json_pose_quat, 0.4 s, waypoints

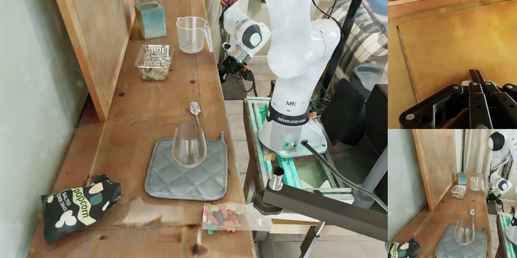R 239 -339 -113, 68 35 -65, -14 93 35, 0. Camera 286 736 610, 1 -75 -67, -100 -2 0
{"arm": {"position": [0.239, -0.339, -0.113], "rotation": [0.374, 0.000, 0.907, 0.193], "gripper": 0.000}}

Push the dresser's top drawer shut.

{"arm": {"position": [0.260, -0.335, -0.123], "rotation": [0.378, 0.001, 0.905, 0.196]}}
